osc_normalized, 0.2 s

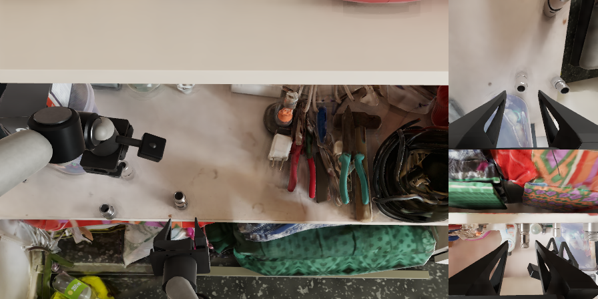R 424 -23 40, 90 6 -43, -6 100 0, 47. L 544 112 72, 0 0 -100, -99 13 -1, 55. Camera 250 -113 737, 44 2 -90, 1 -100 -1

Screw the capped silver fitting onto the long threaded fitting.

[0.109, 0.009, -0.075, -0.007, 0.000, 0.010, -0.05, 0.005, -0.009, -0.073, 0.000, 0.000, 0.000, -0.26]
